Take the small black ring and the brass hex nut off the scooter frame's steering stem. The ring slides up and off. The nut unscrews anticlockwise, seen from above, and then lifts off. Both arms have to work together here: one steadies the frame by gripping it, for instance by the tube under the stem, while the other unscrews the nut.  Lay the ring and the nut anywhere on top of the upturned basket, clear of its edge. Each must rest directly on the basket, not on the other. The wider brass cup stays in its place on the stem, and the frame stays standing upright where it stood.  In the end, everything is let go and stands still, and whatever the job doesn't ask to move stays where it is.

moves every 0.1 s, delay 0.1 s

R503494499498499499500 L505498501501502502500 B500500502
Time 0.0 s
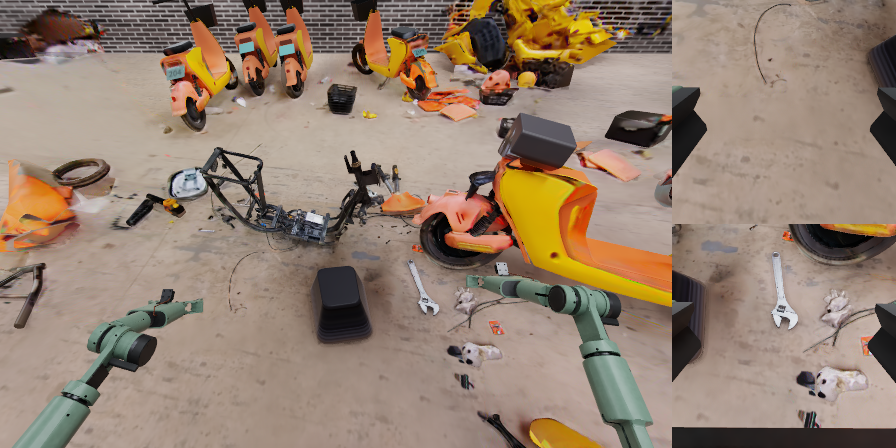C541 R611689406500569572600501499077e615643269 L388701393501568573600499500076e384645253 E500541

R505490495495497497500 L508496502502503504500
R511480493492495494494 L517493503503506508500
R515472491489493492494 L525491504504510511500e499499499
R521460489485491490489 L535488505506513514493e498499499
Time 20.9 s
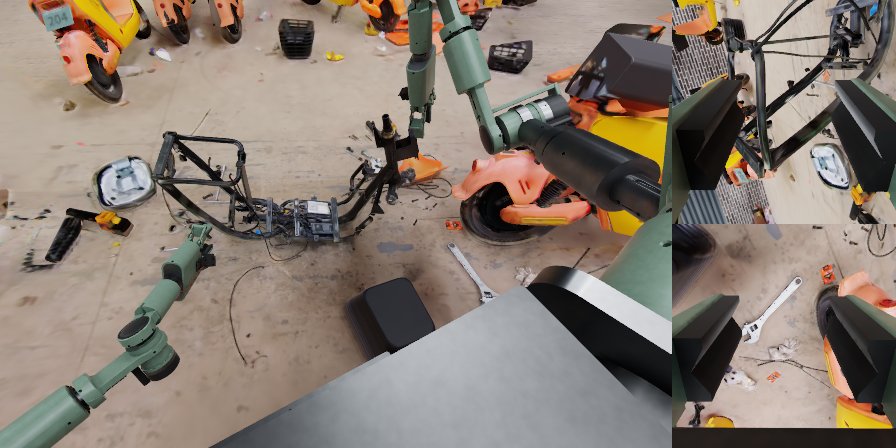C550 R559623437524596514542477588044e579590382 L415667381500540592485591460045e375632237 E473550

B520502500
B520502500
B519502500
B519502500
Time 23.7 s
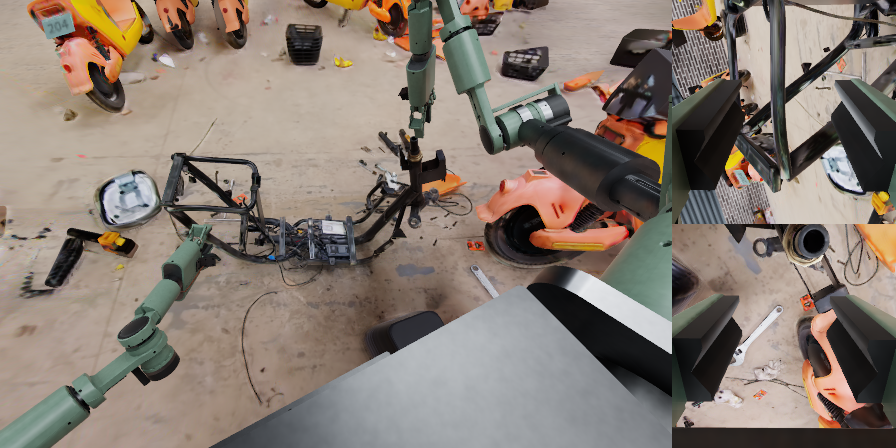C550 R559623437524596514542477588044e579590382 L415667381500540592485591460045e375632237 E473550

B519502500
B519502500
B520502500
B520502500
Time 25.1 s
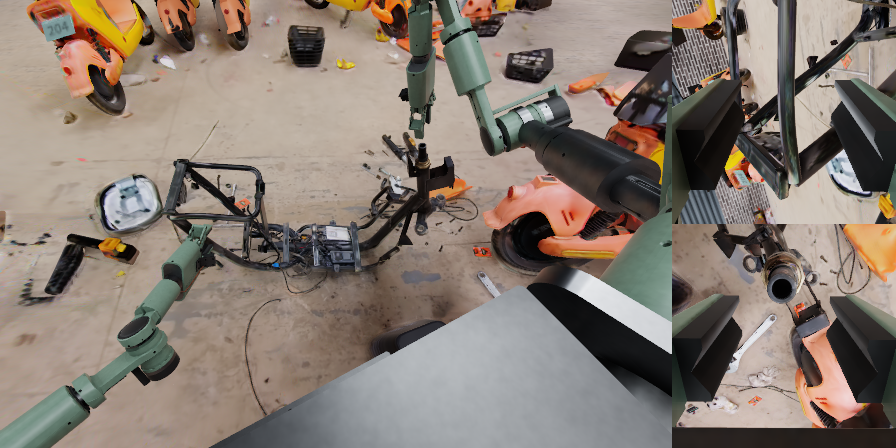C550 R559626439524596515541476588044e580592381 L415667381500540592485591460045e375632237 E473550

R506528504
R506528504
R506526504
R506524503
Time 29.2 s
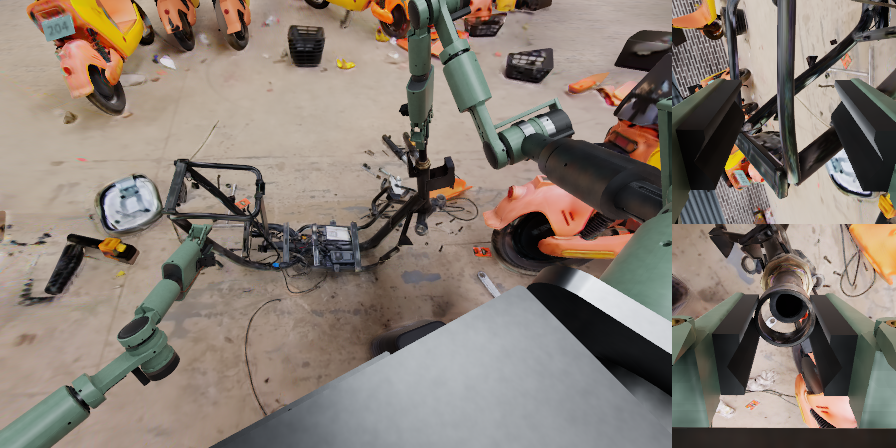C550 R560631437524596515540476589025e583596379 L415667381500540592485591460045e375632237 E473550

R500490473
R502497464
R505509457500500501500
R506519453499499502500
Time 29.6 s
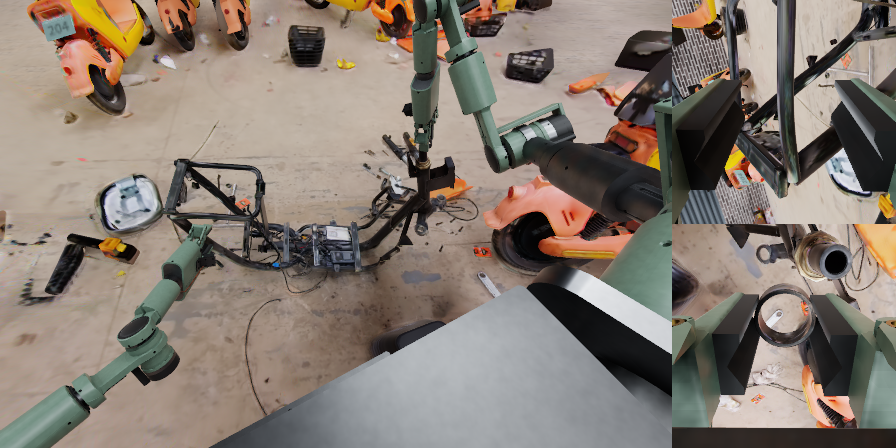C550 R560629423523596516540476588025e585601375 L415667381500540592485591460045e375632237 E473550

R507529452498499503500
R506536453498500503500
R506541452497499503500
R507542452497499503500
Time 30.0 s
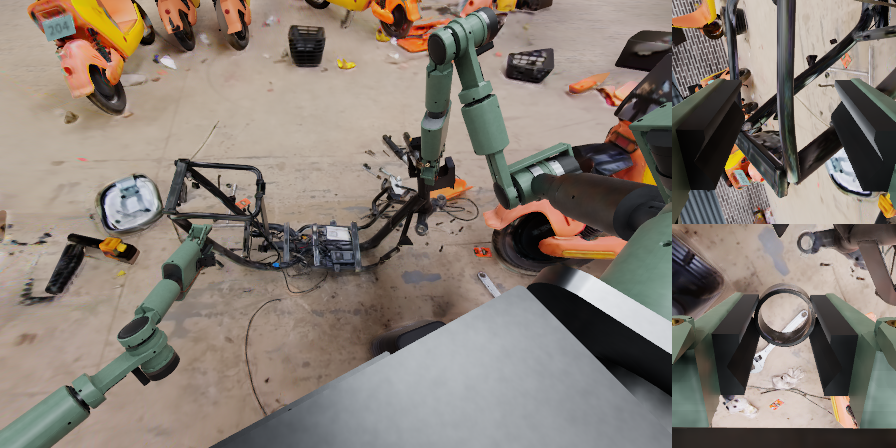C550 R563643402518597513541480589025e592616362 L415667381500540592485591460045e375632237 E473550

R507543452497500503500
R506543452497499504500
R506542451497499504500e529525452
R507542450497500503500e532521450
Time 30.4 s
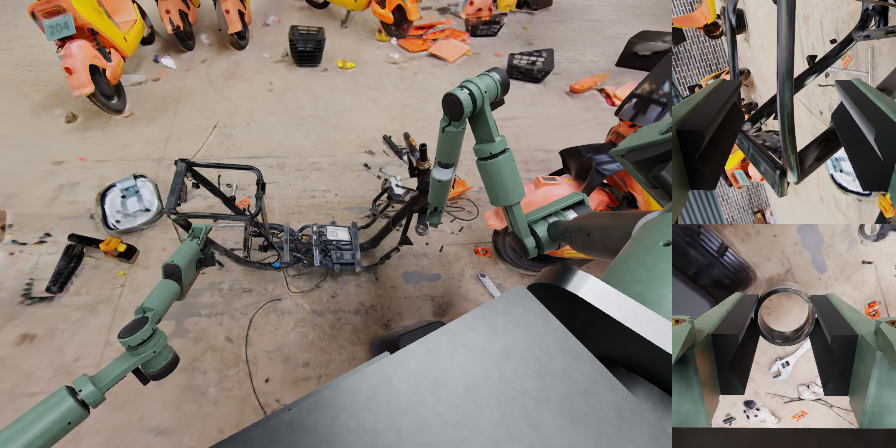C550 R565661382512599509542486590025e601629342 L415667381500540592485591460045e375632237 E473550

R507542451497499503500
R507542451497499504500
R507542451497499504500
R507542451497500503500
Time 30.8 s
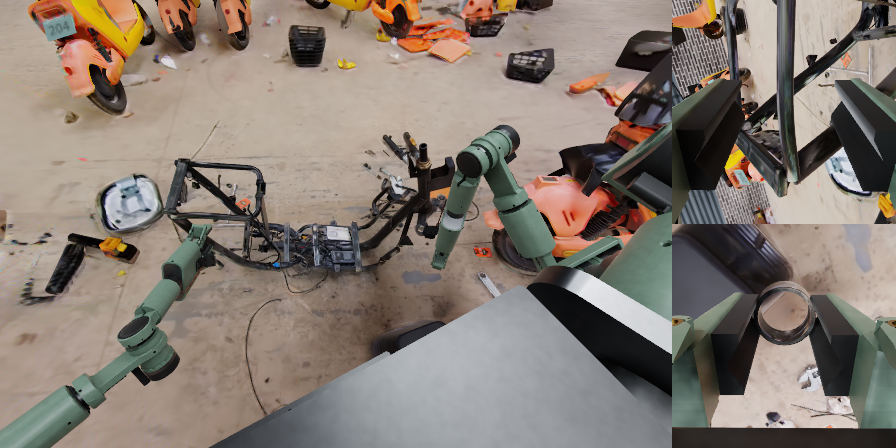C550 R568679361507600506541492591026e613635317 L415667381500540592485591460045e375632237 E473550

R507542451497500503500
R507542451497500503500e530493442
R506536457497500503500e527490452
R506530463497499503500
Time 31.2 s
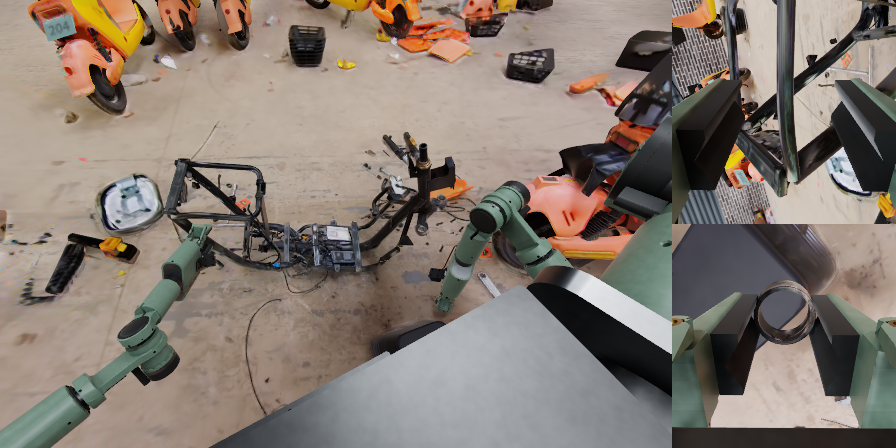C550 R570696342502600503541497591026e624635295 L415667381500540592485591460045e375632237 E473550

R504521474
R503514483
R501507492
R501502498
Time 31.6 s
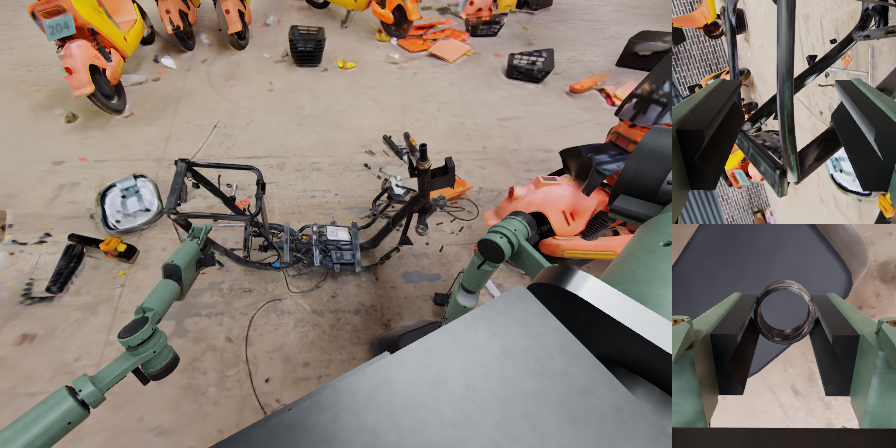C550 R571702335500600501541499591026e628632284 L415667381500540592485591460045e375632237 E473550

hold
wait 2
R500506500
R500512500
R500523499
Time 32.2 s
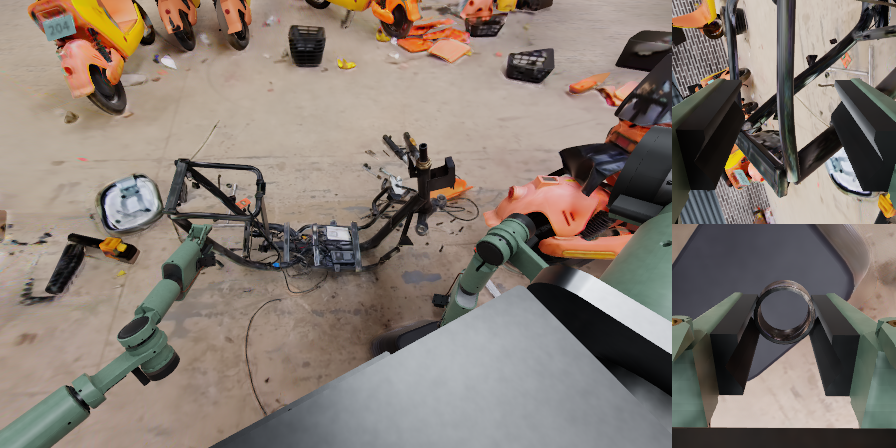C550 R571705335500600501542499591026e628632283 L415667381500540592485591460045e375632237 E473550

R500532499
R501537499
R501540499
R500535499
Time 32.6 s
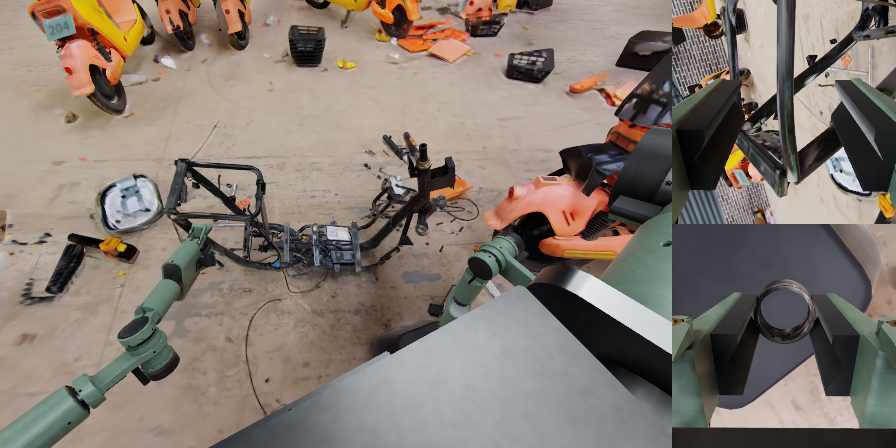C550 R571721335500600501541499591026e627632281 L415667381500540592485591460045e375632237 E473550

R500530499
R500522500
R500516500
R500510500
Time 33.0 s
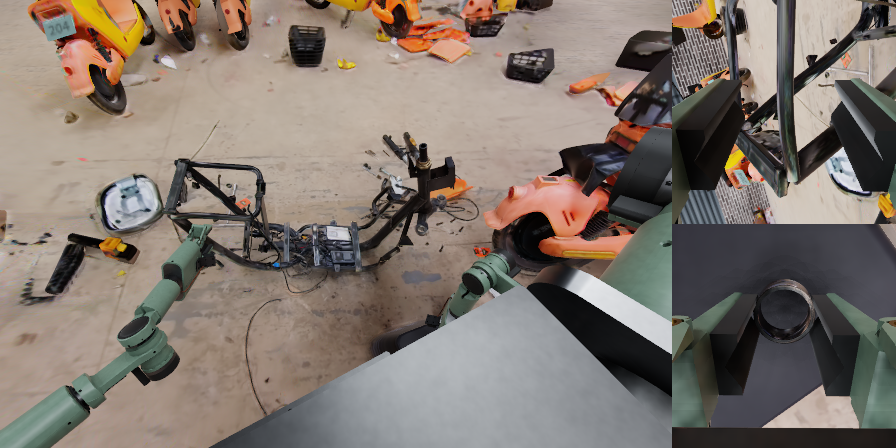C550 R572731333501600500542499591026e626633279 L415667381500540592485591460045e375632237 E473550

R500506500
R499503500
hold
hold
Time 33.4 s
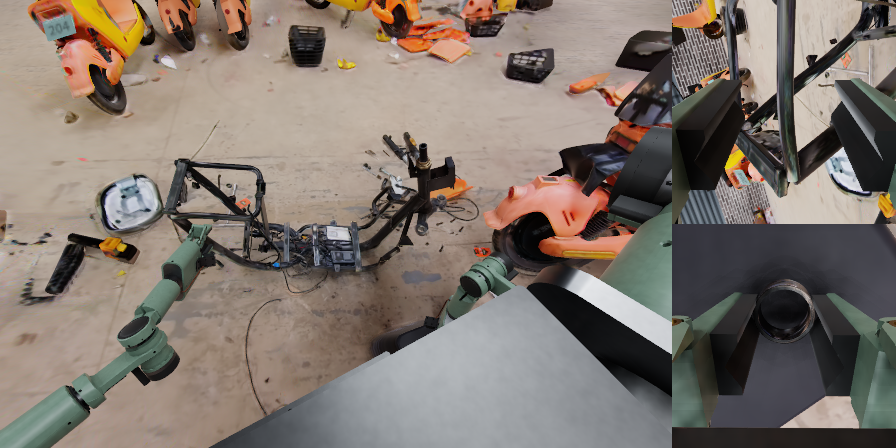C550 R572732333501600500542499591026e625633279 L415667381500540592485591460045e375632237 E473550

hold
R500501500
R500503500
R500504500
R500503500
R500503500
R500504500
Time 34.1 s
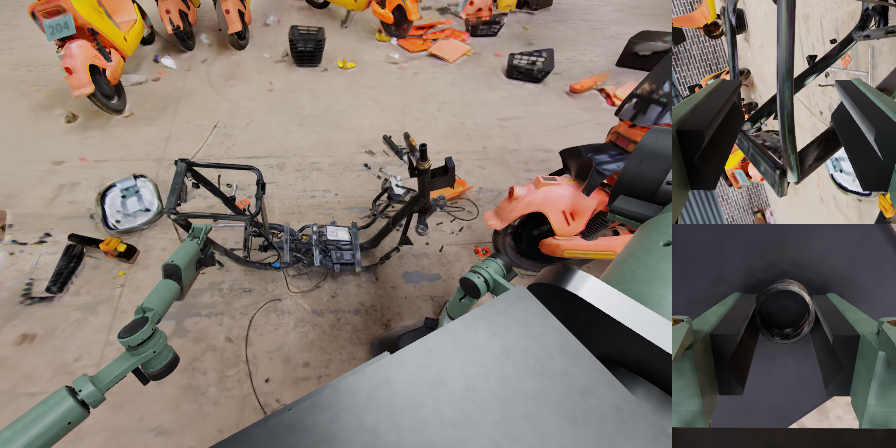C550 R572734333501600500542499591026e625633279 L415667381500540592485591460045e375632237 E473550

R500504500
R500500500
R500500500
hold
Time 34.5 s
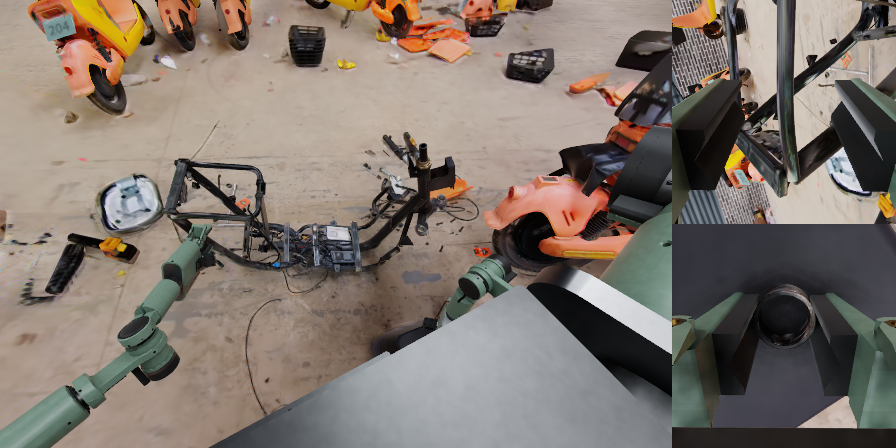C550 R572734333501600500541499591025e625633280 L415667381500540592485591460045e375632237 E473550

R500500500
hold
R500500500500500500518
R500500500500500500518
R500500500500500500514
hold
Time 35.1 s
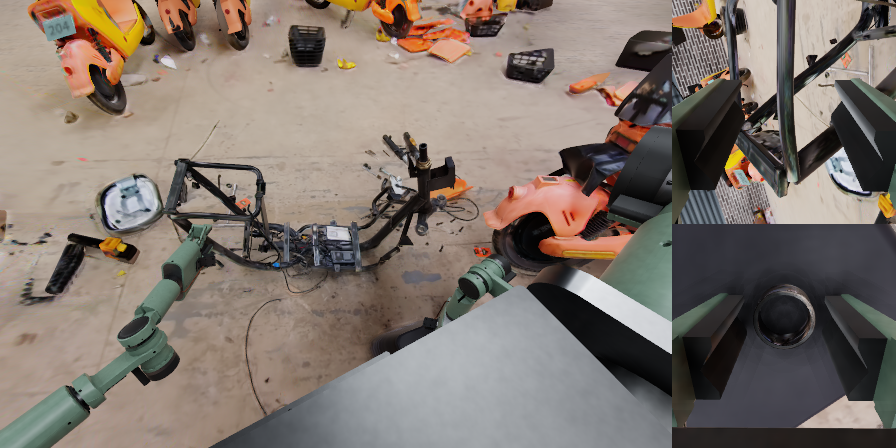C550 R572734334501600501541499591042e625633280 L415667381500540592485591460045e375632237 E473550

hold
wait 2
R500496500
R500491500
R500481502
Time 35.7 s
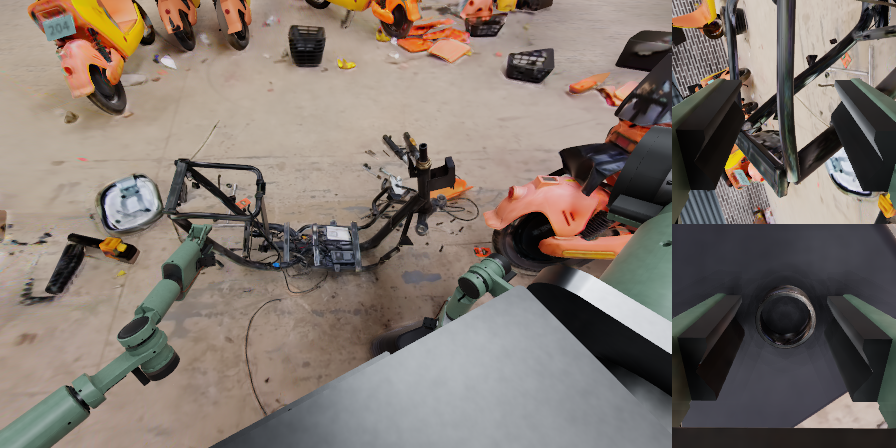C550 R571732334500600501541499591042e625633280 L415667381500540592485591460045e375632237 E473550

R500473504
R499465512501501499500
R498459519502503499500
R497456530502503498500
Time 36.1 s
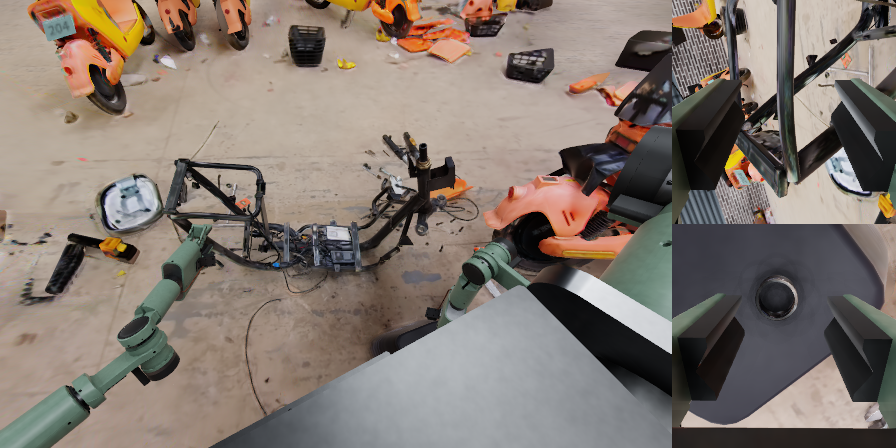C550 R571718338502600502543498590042e625634285 L415667381500540592485591460045e375632237 E473550

R496455537502504497500
R495454541503504498500
R494454542503504498500
R494453543503505497500
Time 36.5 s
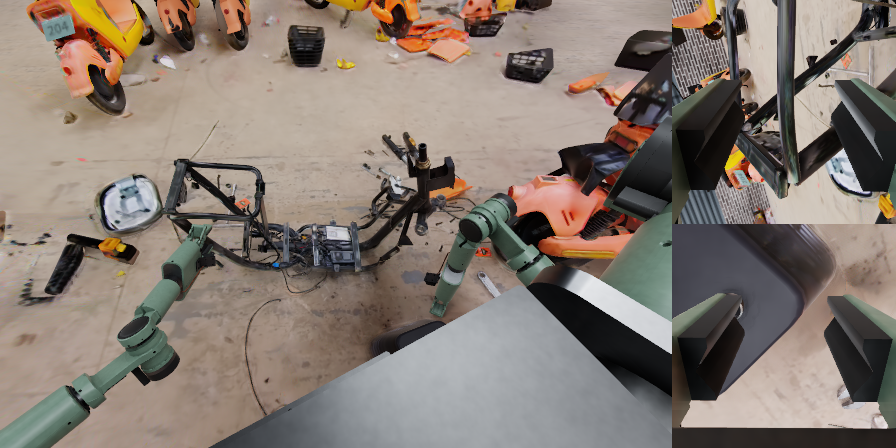C550 R569698354506600504548493587042e618636302 L415667381500540592485591460045e375632237 E473550

R494453544503504497500
R494453544503504498500 L500501503
R494452543503505498500 L500502506
R494452543504505497500 L500505511
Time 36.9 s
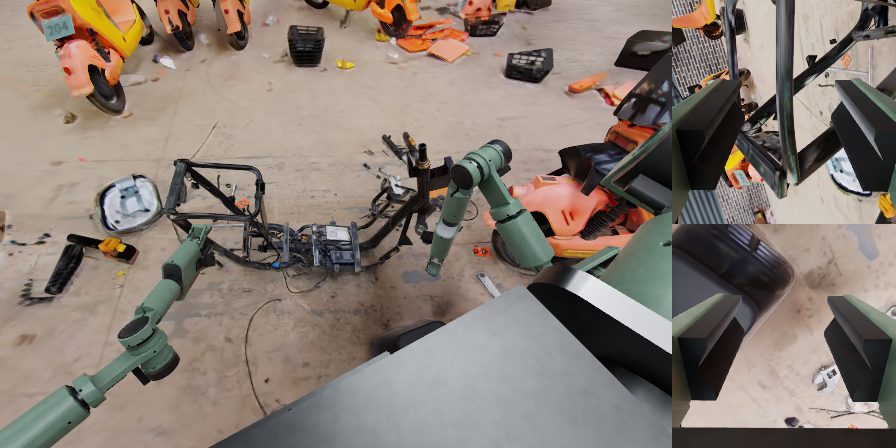C550 R567677372510599507554488583042e608635325 L414668382499540592485590460045e375631238 E473550

R495453543504504497500 L500506516
R495452544503504497500e480475558 L500506520
R494452543503505497500e481470557 L499508523
R494451544503505498500 L499509524500499501500
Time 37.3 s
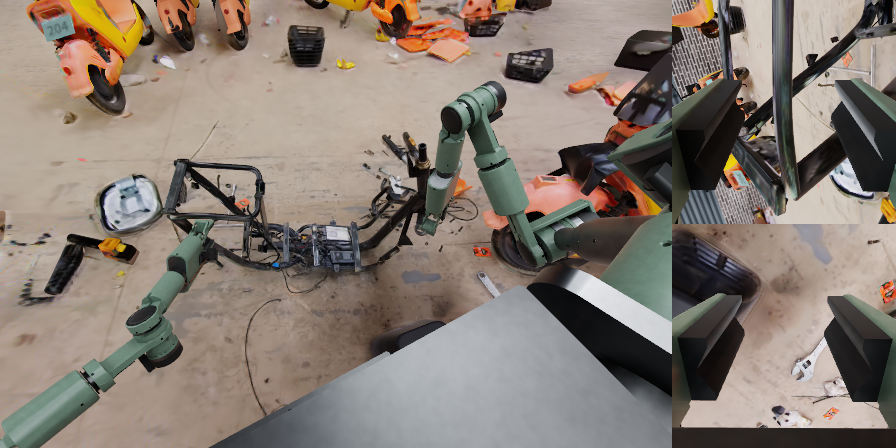C550 R565657390516598511559481578042e598625349 L414671390499540591485590460045e379630244 E473550

R495452543503505498500 L500508524
R494452543503504497500 L501507522
R495453542503504497500 L501506520
R495460543503504498500 L500506518
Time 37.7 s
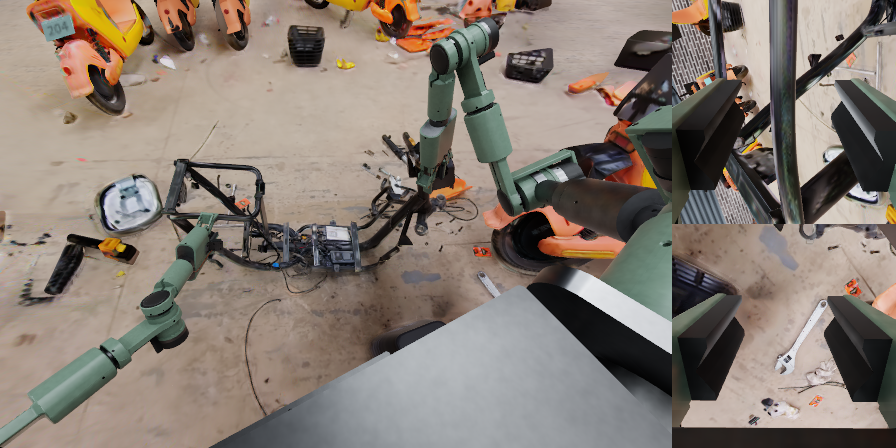C550 R563637409521597514563476573042e590611367 L413675399497540591485590460045e384626252 E473550

R495468543502503499500 L500506516e505490517
R495481543502502499500 L501504515e504489517
R495491543 L499504514
R495498537e494481512 L501504512
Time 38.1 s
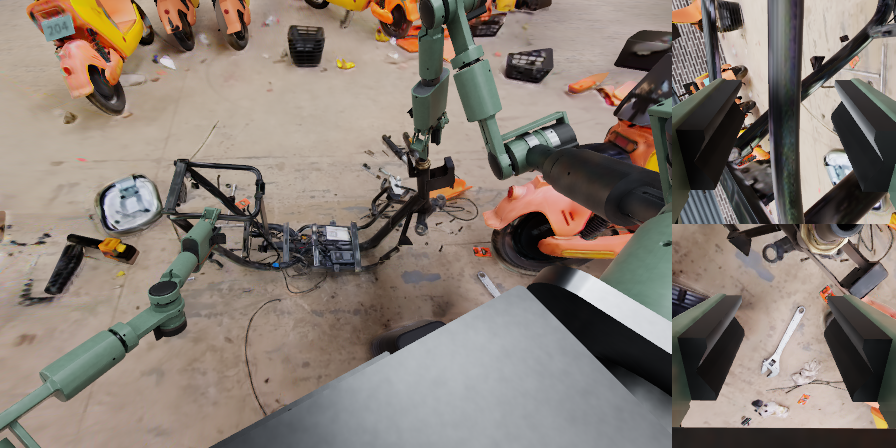C550 R561628427523596515565473571042e585599377 L413677406497540591485590460045e387623258 E473550

R496504532 L501504511
R497504523 L501502508
R498502514 L501501505
R499501507 L500501502
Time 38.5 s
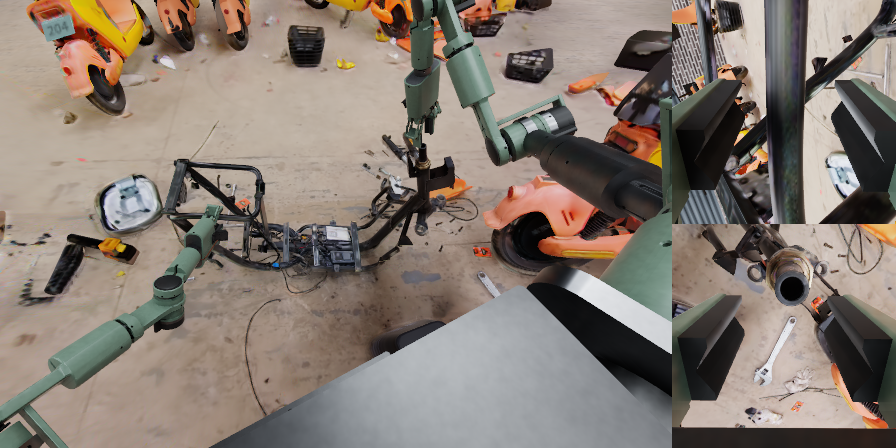C550 R560630437523596515565473571042e583594380 L413679409497540592485590460045e390621262 E473550

Le496497503
Le496497503
hold
hold
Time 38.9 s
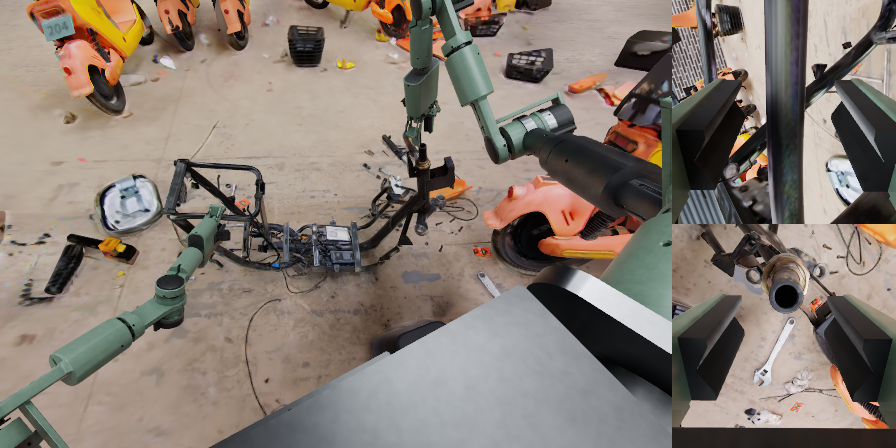C550 R560630438523596515565473571042e583594380 L414679409499540591484590460045e390620263 E473550

hold
hold
hold
R501503500 L500500501
R502506501 L501501503
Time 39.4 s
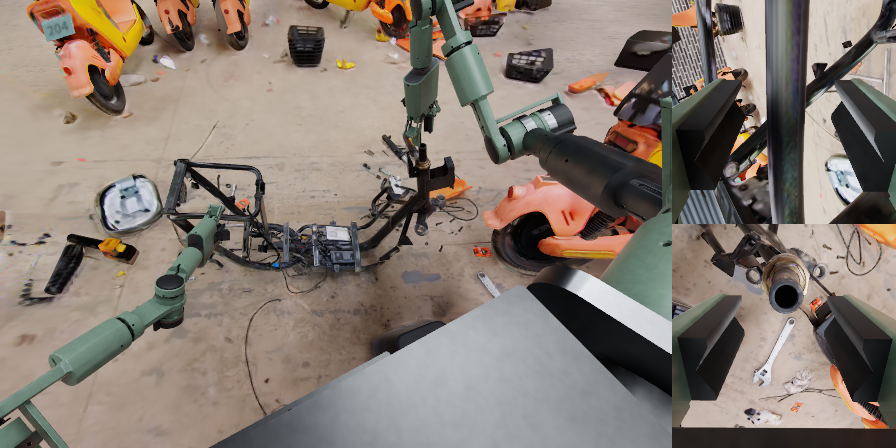C550 R560630438523596515565473571042e583594380 L414679410498540592485590460045e390620263 E473550

R503511502 L501501504
R504516502 L501501504
R505519503 L501500502
R505520503
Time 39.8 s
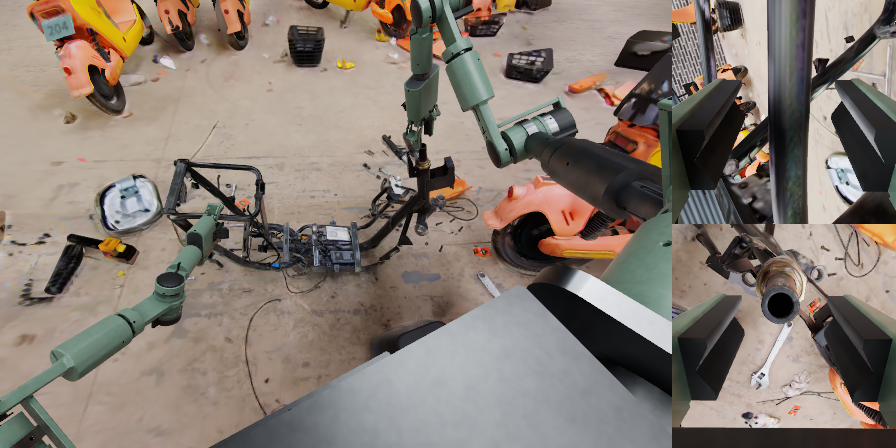C550 R562635440523596516565472571042e584596379 L413679411497540592485590460045e390619264 E473550

R505521503 L500500500500500500484
R505521503 L500501500500500500484e496496504
R505519503 L500501500500500500474e495495504
R505518503 L500500500500500501486
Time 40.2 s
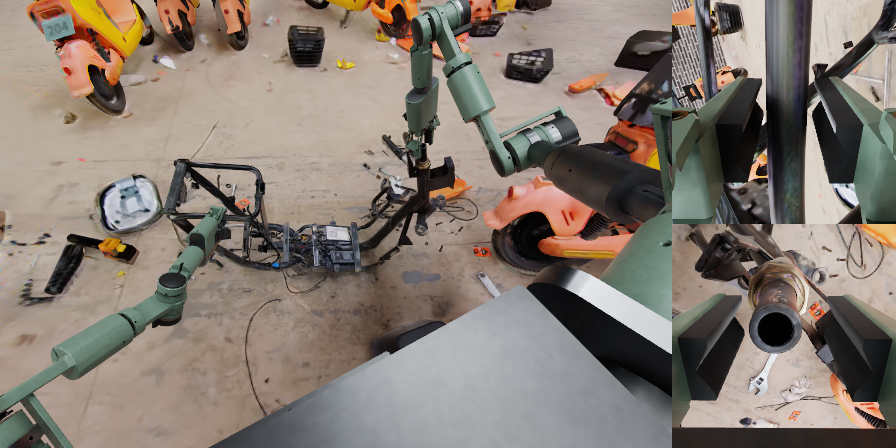C550 R564644441524596516565472571042e586600377 L415679411499540592485590460021e390618265 E473550

R503513502 L500500500500500500492
R502509501 L500500500500500499495
R501504500 L500501500500500500495
L500500500500500500495
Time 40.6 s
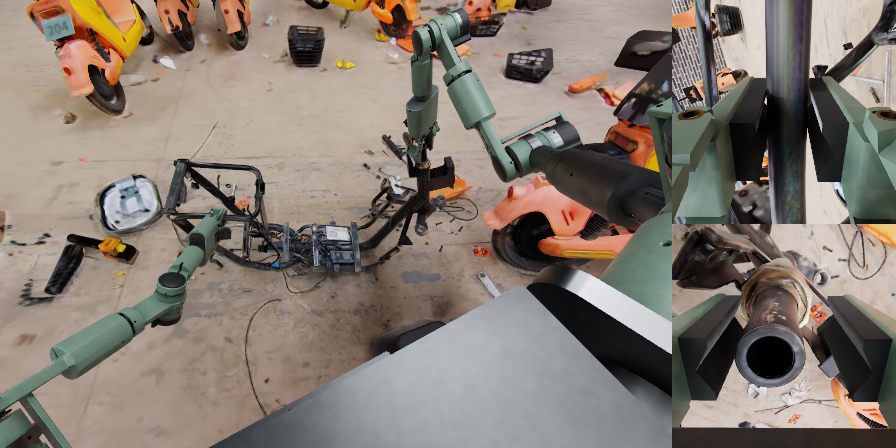C550 R565648442524596516565472571042e587601375 L415679411499541591484590460018e390618265 E473550

L500500500500500500505
hold
R500503500
R500505499
R501508499
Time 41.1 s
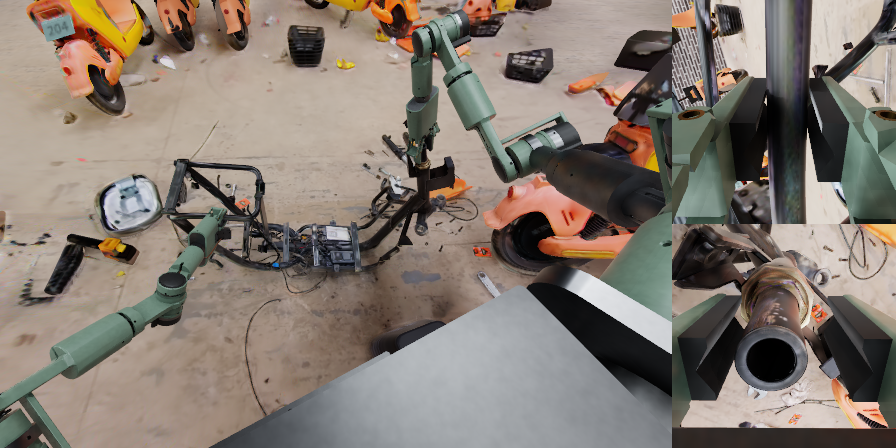C550 R565648442524596516565473571042e588602375 L415679411499540591484590460018e390618265 E473550

R501510499
R501509499
R501507499
R500503500
